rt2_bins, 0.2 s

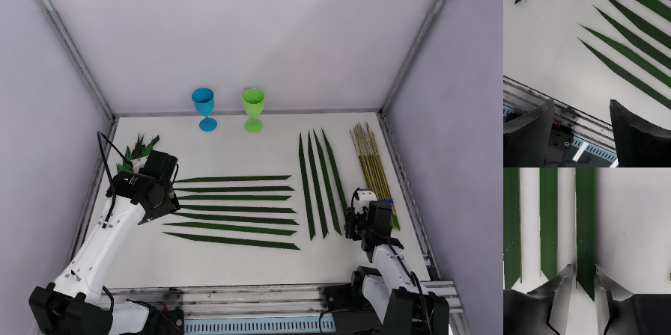R 213 -348 24, 70 -3 -72, -6 -100 -2, 21. L 255 232 218, 40 22 -89, 32 -94 -9, 56. Camera -132 26 985, 54 -7 -84, -14 -99 -1

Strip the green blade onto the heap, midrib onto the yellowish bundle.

0 112 133 139 111 126 149 209 128 128 128 128 128 128 95
